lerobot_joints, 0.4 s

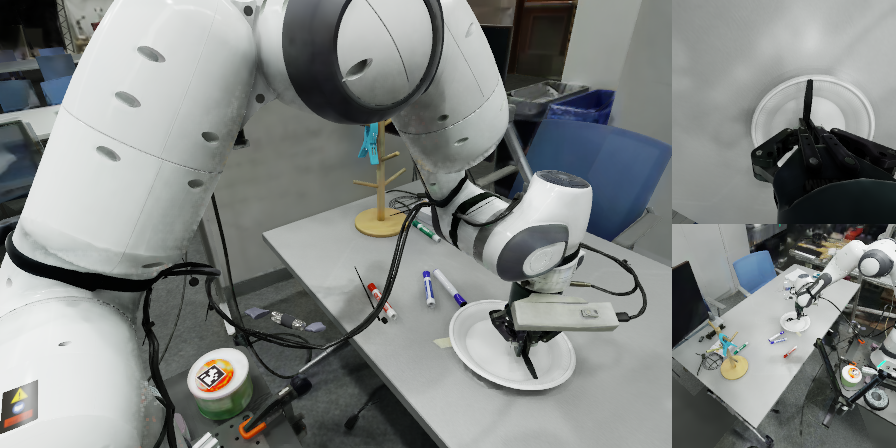R joints -3 36 -2 -113 3 150 -58, 613 -54 38, 2 0 -100, -78 63 -1, 9. Camera 82 -313 622, 44 74 -51, 84 -54 -6
{"j1.pos": -2.5, "j2.pos": 36.0, "j3.pos": -2.4, "j4.pos": -112.8, "j5.pos": 3.4, "j6.pos": 150.2, "j7.pos": -58.3, "grip.pos": 10}

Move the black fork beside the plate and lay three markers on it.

{"j1.pos": -8.6, "j2.pos": 35.1, "j3.pos": -3.0, "j4.pos": -107.7, "j5.pos": 2.9, "j6.pos": 143.0, "j7.pos": -64.2, "grip.pos": 0}
